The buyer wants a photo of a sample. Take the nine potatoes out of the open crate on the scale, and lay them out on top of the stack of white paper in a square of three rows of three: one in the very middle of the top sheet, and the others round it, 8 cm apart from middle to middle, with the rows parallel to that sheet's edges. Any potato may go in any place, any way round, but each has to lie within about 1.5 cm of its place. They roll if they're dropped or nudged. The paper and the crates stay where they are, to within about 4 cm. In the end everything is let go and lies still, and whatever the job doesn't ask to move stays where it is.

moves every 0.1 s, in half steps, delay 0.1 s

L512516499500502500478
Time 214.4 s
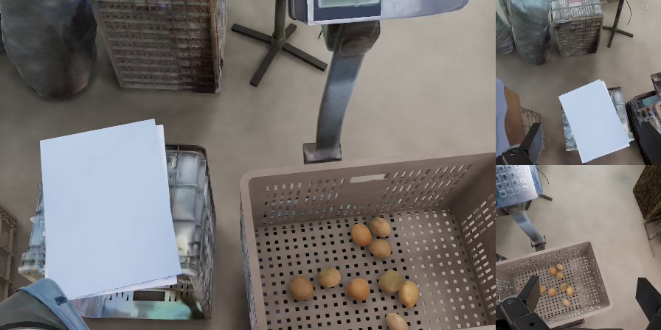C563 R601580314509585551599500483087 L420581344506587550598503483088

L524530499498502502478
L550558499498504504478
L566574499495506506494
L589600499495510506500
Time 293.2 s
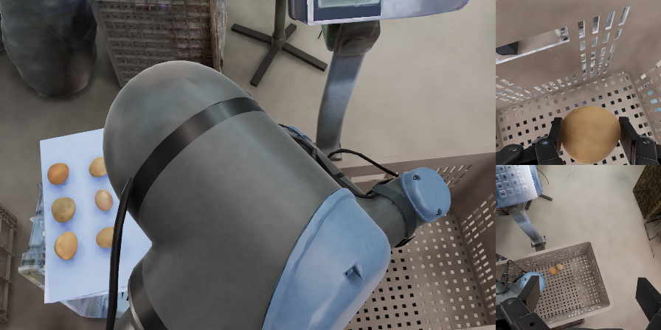C563 R601580314509585551599500483087 L527734329454588504522507597054

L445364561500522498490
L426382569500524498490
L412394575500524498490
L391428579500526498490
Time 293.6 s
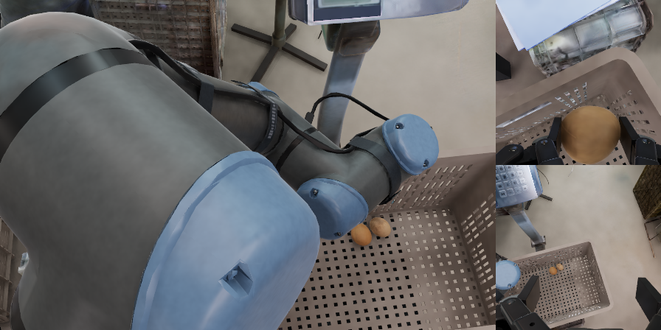C563 R601580314509585551599500483087 L517714339456589510534506594054

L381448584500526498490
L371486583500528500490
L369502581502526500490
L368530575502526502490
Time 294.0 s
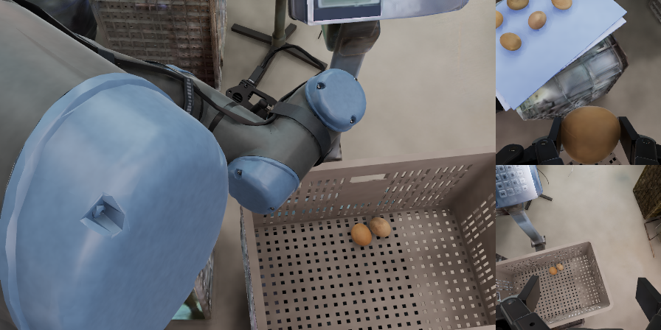C563 R601580314509585551599500483087 L492707356459589519552506585054

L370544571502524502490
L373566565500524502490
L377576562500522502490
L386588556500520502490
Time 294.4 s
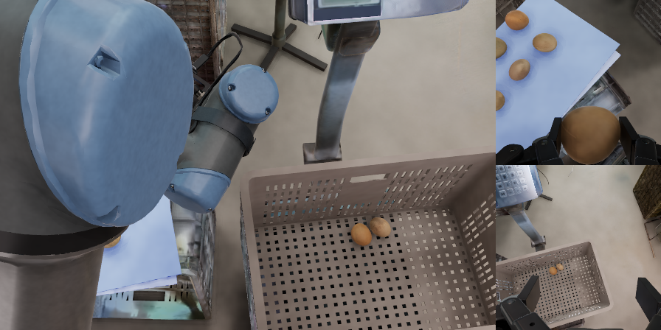C563 R601580314509585551599500483087 L471715367461589525563505578054

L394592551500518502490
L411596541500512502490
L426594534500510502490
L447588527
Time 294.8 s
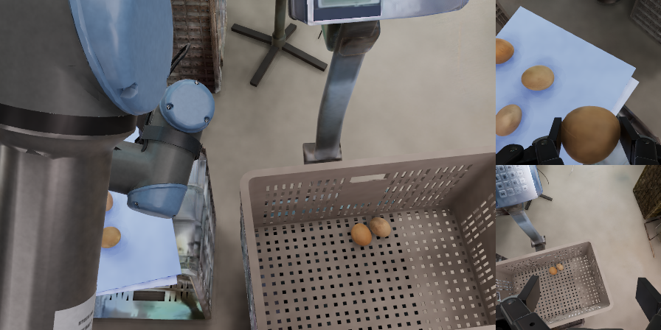C563 R601580314509585551599500483087 L453731376463588529570506571054

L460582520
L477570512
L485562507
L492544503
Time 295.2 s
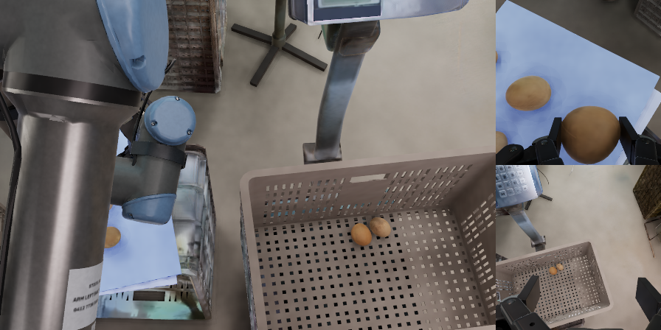C563 R601580314509585551599500483087 L446745380463588530571506570054

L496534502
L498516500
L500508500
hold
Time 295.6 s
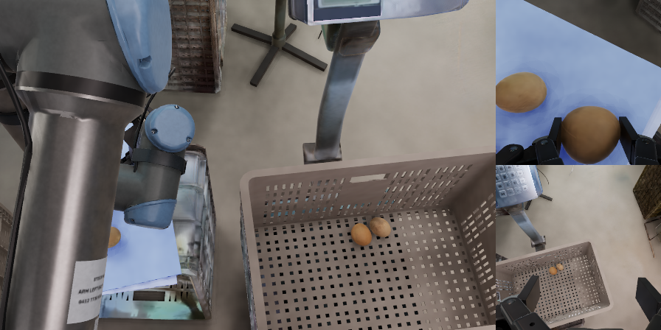C563 R601580314509585551599500483087 L445751380463588530571506570054

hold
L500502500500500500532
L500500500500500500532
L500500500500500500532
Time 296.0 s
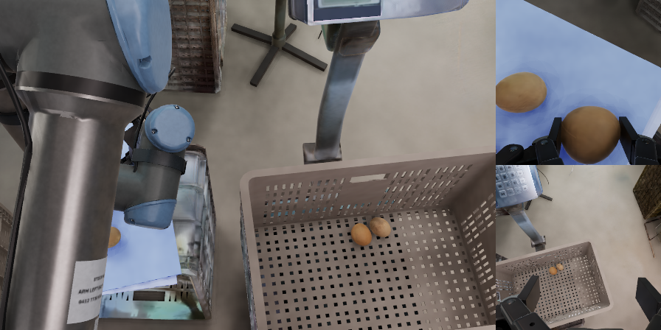C563 R601580314509585551599500483087 L445751380463588530571506570061

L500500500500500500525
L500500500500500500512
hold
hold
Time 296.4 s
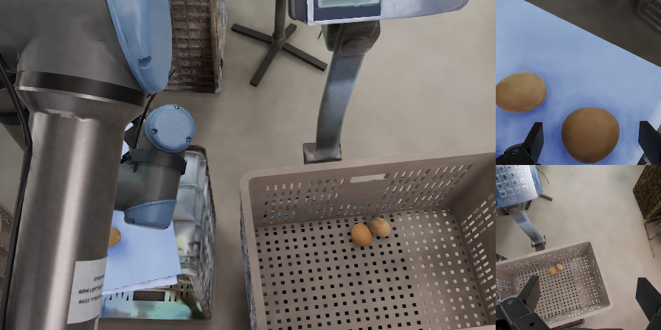C563 R601580314509585551599500483087 L445751380463588530571506570086

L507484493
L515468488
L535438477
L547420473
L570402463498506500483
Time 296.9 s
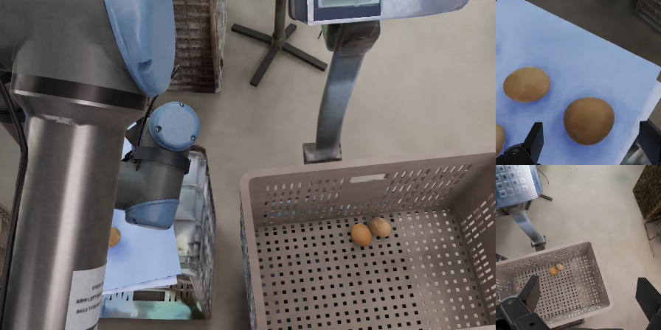C563 R601580314509585551599500483087 L449744377463588530571506570086

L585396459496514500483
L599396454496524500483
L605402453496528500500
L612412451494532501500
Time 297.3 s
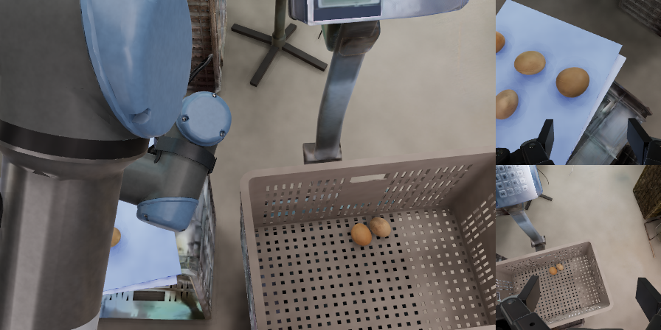C563 R601580314509585551599500483087 L467724368467589532580508560069

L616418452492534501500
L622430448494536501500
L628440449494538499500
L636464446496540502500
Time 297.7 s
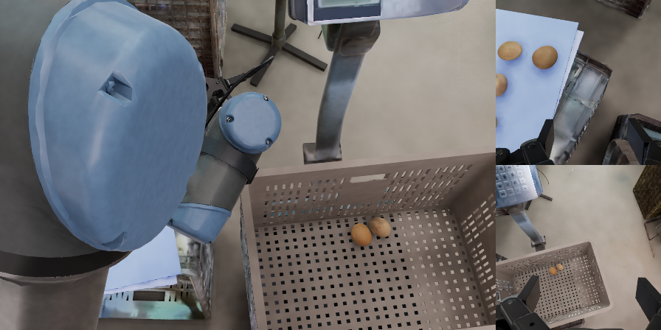C563 R601580314509585551599500483087 L486712360473590534590511543069

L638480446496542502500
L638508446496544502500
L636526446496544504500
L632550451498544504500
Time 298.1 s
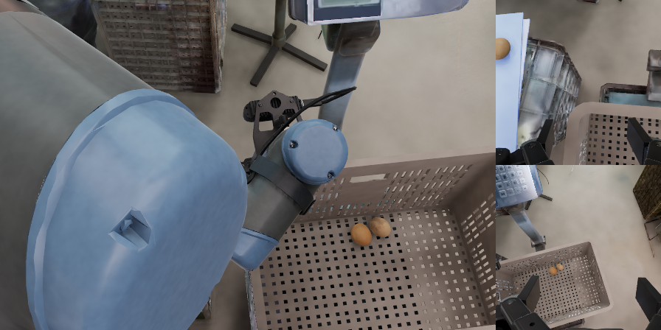C563 R601580314509585551599500483087 L511709350482591537598512518069

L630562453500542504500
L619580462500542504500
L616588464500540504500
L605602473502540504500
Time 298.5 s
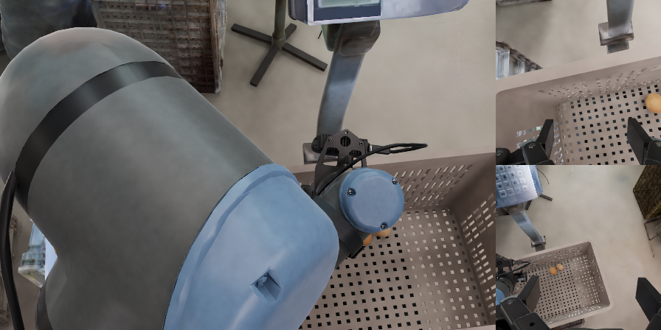C563 R601580314509585551599500483087 L537723342491591541598515487069

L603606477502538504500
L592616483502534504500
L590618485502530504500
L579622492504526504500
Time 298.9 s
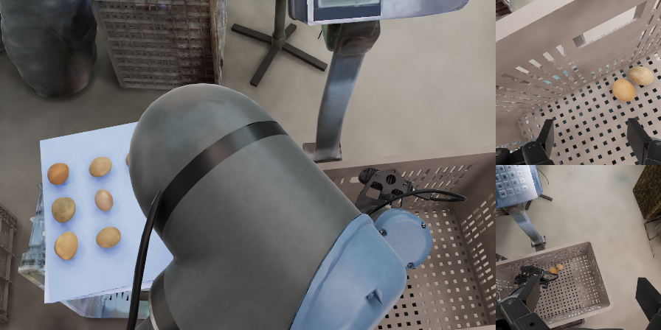C563 R601580314509585551599500483087 L553741339497590543593518468069

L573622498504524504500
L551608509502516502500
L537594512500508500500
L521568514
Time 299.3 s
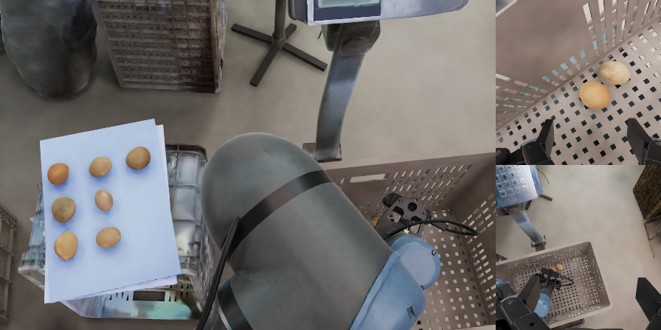C563 R601580314509585551599500483087 L566764339502590544588520456069

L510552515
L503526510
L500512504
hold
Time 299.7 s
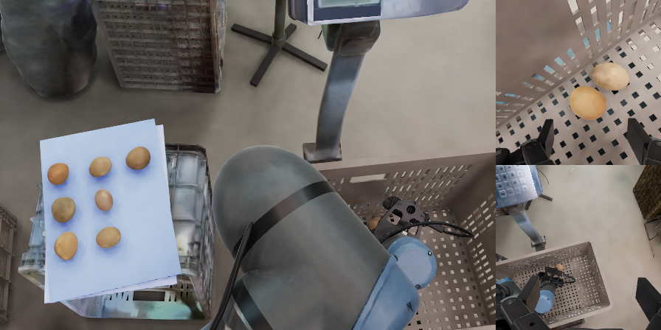C563 R601580314509585551599500483087 L567770341502590544588520456069

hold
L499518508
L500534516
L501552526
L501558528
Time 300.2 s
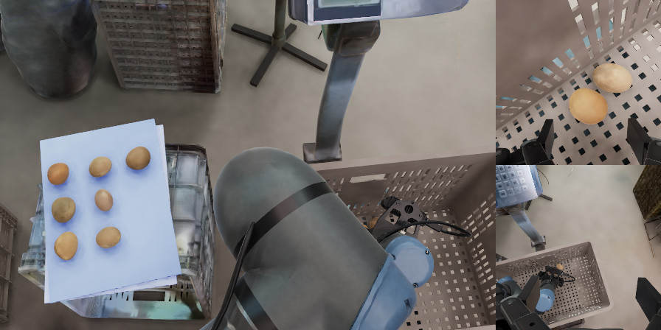C563 R601580314509585551599500483087 L567775344502590544588520456069

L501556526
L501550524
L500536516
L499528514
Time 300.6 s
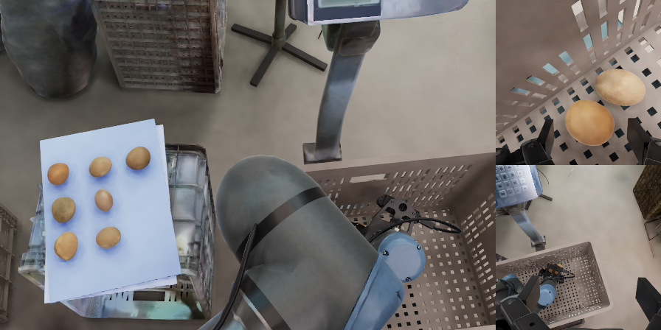C563 R601580314509585551599500483087 L568784348502590544588519456069

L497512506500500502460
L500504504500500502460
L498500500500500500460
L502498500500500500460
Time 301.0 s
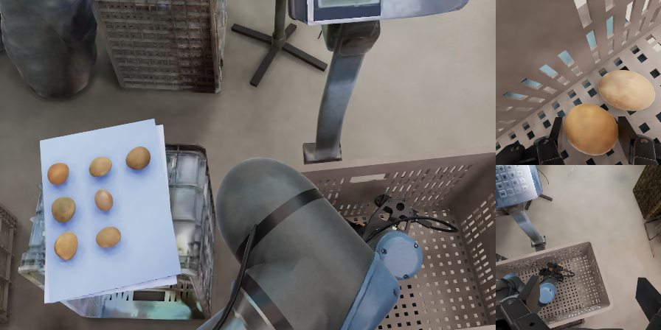C563 R601580314509585551599500483087 L567786349501590544588520456049

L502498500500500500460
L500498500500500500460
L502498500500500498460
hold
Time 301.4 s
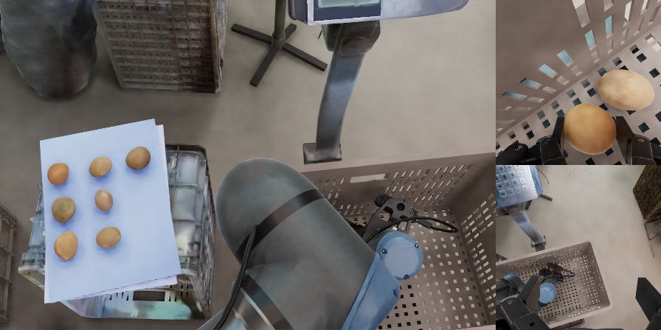C563 R601580314509585551599500483087 L567786349501590544588520456049

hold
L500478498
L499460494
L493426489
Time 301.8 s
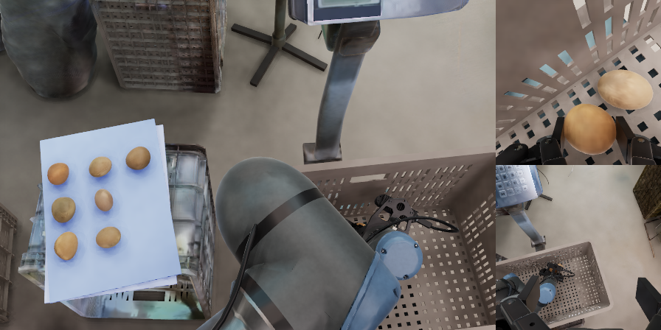C563 R601580314509585551599500483087 L567783348502590544588520456049

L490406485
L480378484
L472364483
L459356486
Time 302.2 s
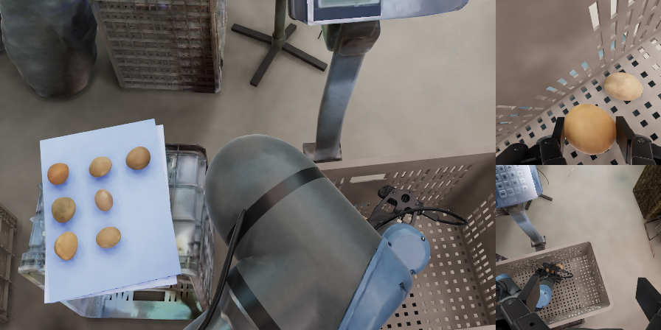C563 R601580314509585551599500483087 L564763345502590544588520456049

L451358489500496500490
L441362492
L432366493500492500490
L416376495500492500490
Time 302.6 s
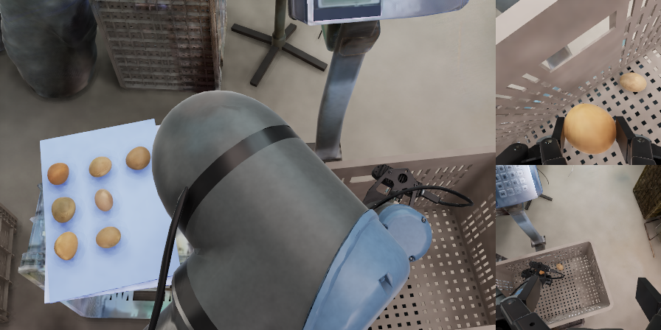C563 R601580314509585551599500483087 L555740344501590544589520458049

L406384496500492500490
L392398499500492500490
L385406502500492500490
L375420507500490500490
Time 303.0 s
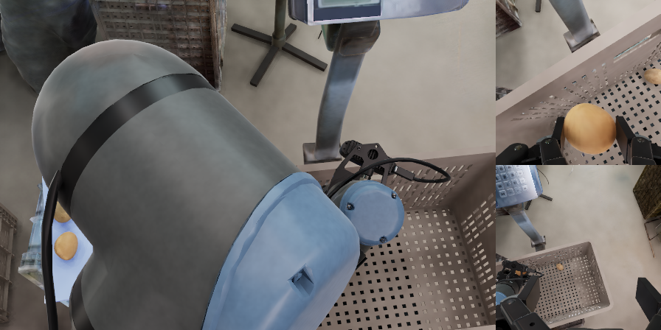C563 R601580314509585551599500483087 L537720343498590544591520463049

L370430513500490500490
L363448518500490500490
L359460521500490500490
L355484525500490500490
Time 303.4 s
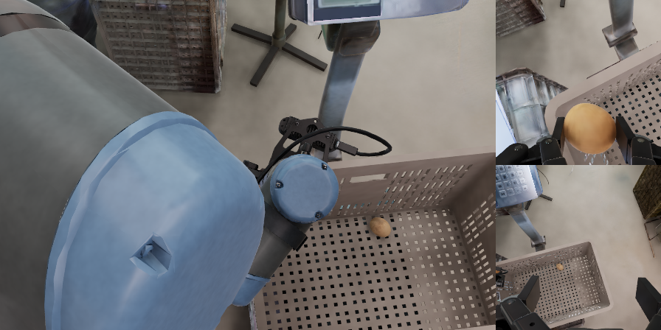C563 R601580314509585551599500483087 L513708346495590543593520469049

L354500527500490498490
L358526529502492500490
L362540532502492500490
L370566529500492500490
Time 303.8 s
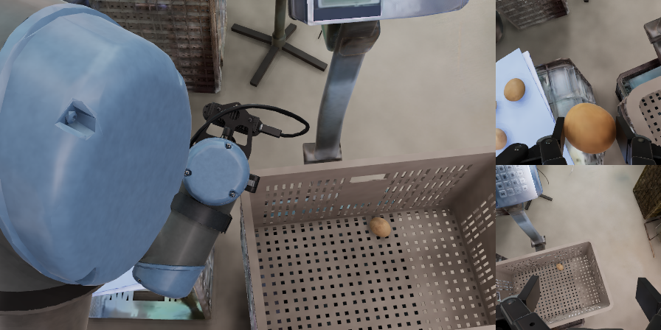C563 R601580314509585551599500483087 L487709351493590544595520475049

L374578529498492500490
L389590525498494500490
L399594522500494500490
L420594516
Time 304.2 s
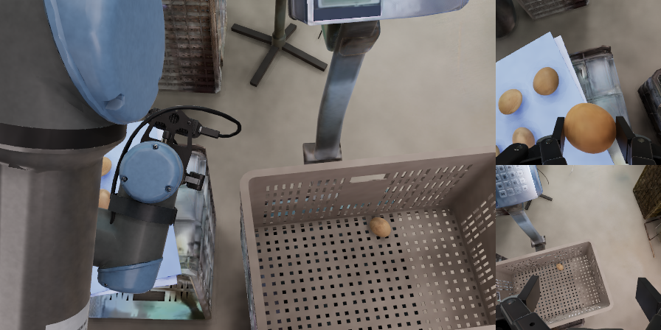C563 R601580314509585551599500483087 L464722357491590543596520479049

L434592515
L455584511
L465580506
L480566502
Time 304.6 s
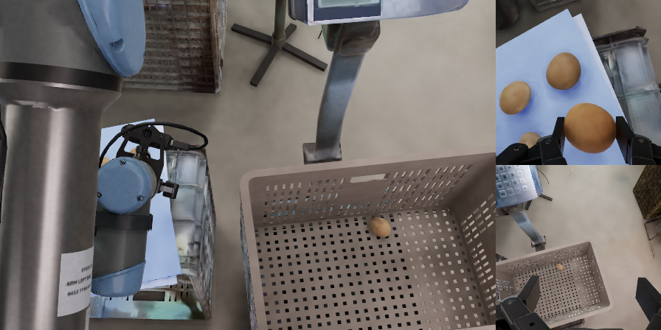C563 R601580314509585551599500483087 L453739360491590544596520480049

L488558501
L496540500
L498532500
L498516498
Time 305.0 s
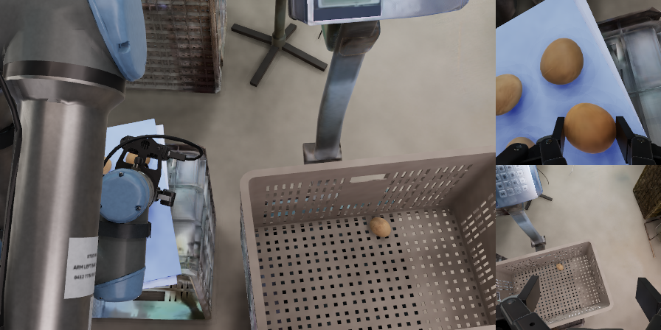C563 R601580314509585551599500483087 L451748360491590543596520480049

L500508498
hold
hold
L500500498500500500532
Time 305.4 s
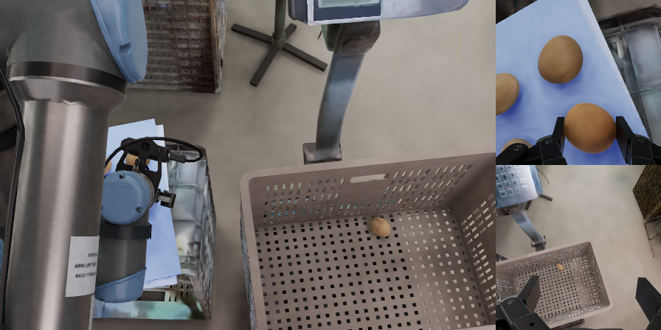C563 R601580314509585551599500483087 L451750360491590543596520480049

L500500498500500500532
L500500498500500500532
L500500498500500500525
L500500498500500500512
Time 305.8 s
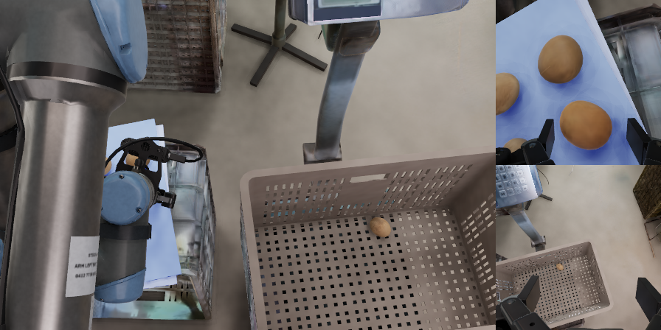C563 R601580314509585551599500483087 L451749360491590544596520480074

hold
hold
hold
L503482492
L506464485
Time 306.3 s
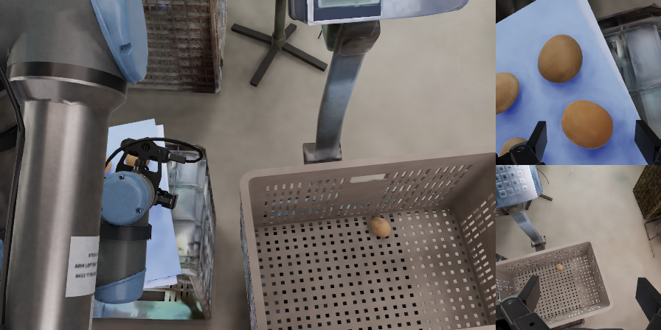C563 R601580314509585551599500483087 L451749360491590543596520480080

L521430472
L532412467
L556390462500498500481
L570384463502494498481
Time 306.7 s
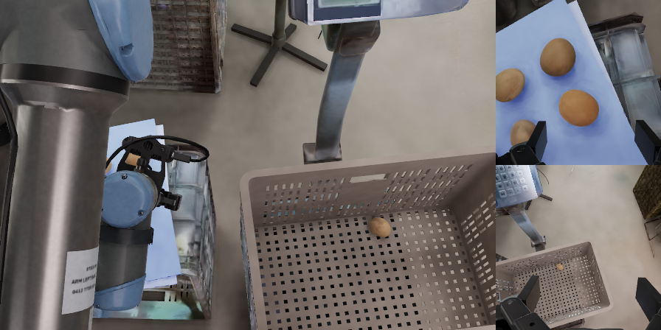C563 R601580314509585551599500483087 L455737354491590543596520480080

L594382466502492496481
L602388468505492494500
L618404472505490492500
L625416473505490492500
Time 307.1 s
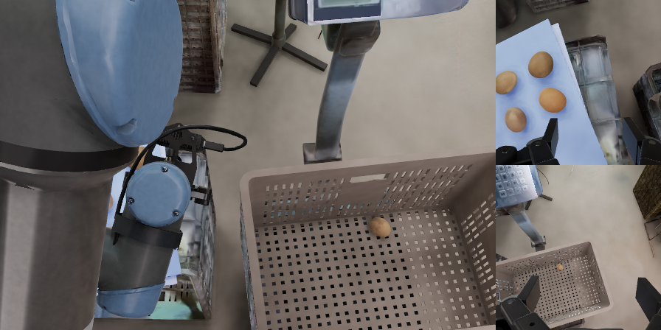C563 R601580314509585551599500483087 L474715347491589544598517486061

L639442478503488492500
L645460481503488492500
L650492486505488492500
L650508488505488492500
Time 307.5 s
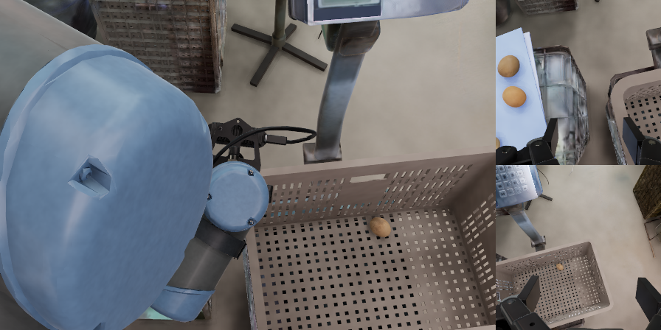C563 R601580314509585551599500483087 L497707343491589545599513493061

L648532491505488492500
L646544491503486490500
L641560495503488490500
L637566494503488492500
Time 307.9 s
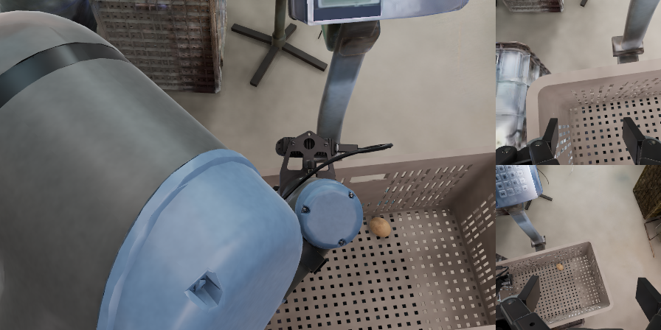C563 R601580314509585551599500483087 L527714341493588547600507502061

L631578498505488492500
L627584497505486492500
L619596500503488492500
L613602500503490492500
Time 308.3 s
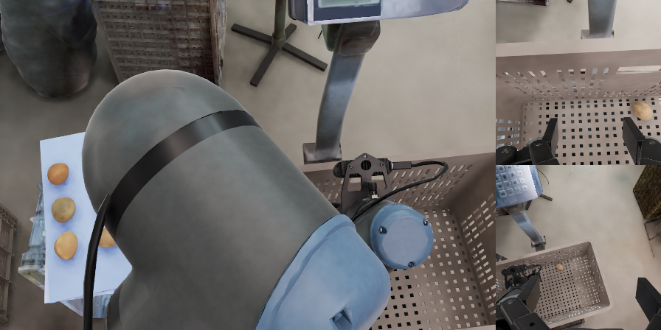C563 R601580314509585551599500483087 L551730341493587548599502510061

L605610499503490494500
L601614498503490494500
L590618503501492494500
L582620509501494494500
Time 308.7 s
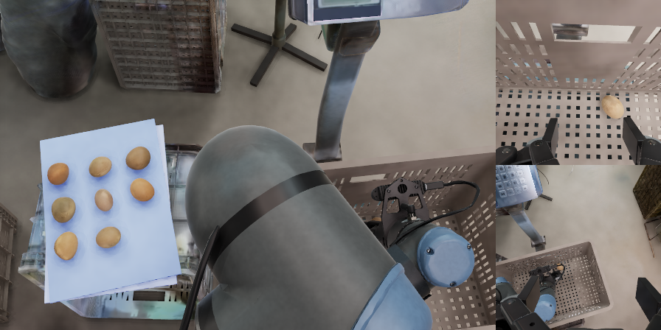C563 R601580314509585551599500483087 L567748341494587549599498516061

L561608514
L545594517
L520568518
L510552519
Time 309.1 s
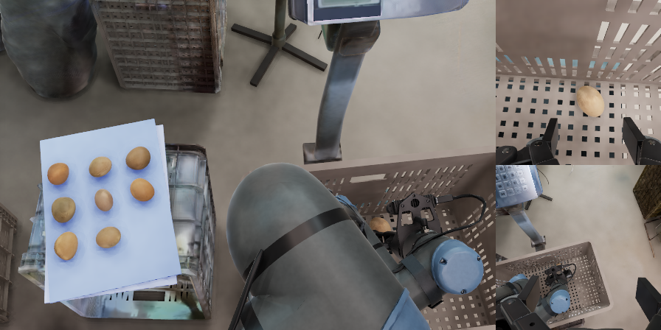C563 R601580314509585551599500483087 L578767343495587549598496518061

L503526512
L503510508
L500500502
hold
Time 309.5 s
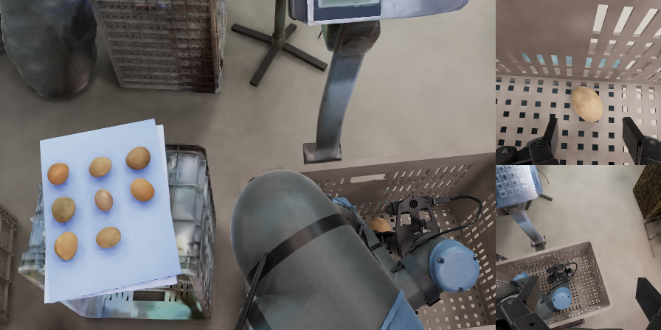C563 R601580314509585551599500483087 L579772345495587549598496518061

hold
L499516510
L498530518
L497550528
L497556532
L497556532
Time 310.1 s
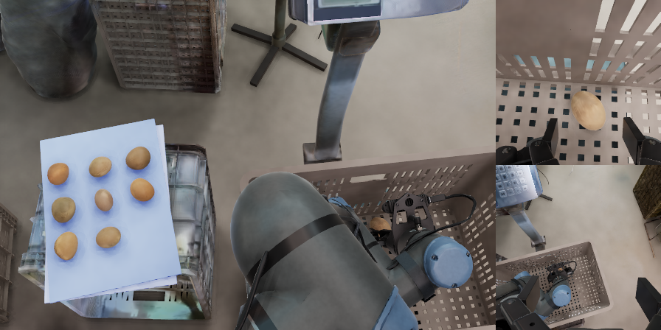C563 R601580314509585551599500483087 L579779349495587549598496518061

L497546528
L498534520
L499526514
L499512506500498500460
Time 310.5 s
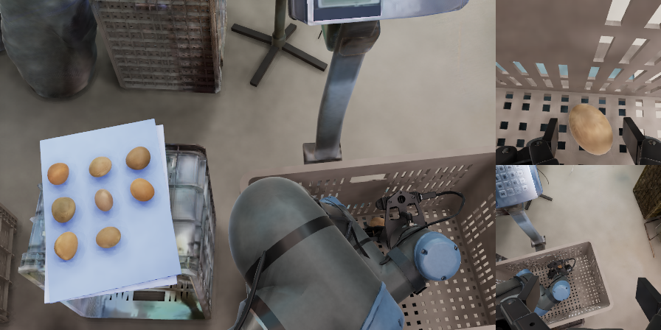C563 R601580314509585551599500483087 L578785353495587549598496518061

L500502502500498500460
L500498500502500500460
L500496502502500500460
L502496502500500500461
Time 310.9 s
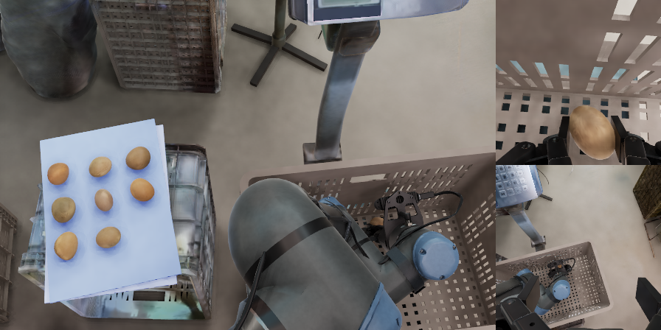C563 R601580314509585551599500483087 L578786354494587550598496518040

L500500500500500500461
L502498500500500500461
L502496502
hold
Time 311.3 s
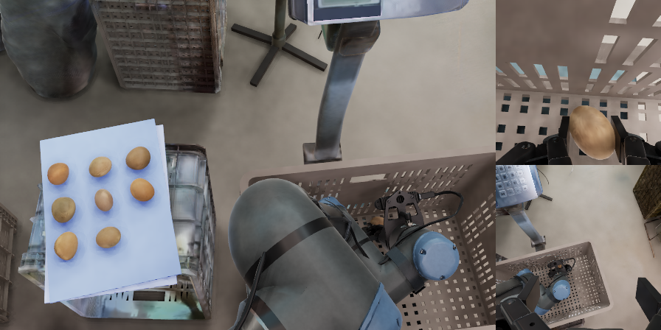C563 R601580314509585551599500483087 L578786354494587550598496518040

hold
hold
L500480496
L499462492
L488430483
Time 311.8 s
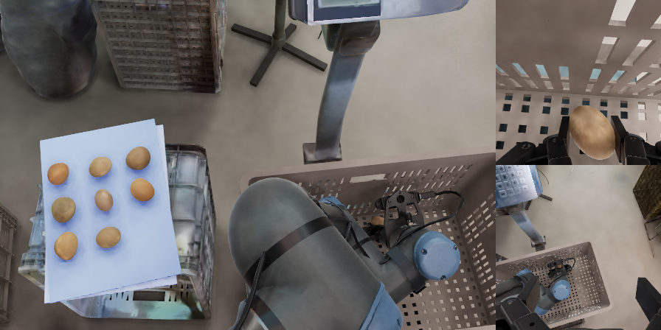C563 R601580314509585551599500483087 L578783353494587550598496518040

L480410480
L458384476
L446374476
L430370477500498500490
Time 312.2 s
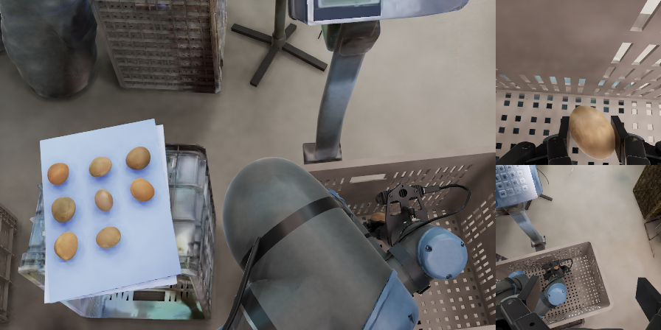C563 R601580314509585551599500483087 L573767349494587550598496518040

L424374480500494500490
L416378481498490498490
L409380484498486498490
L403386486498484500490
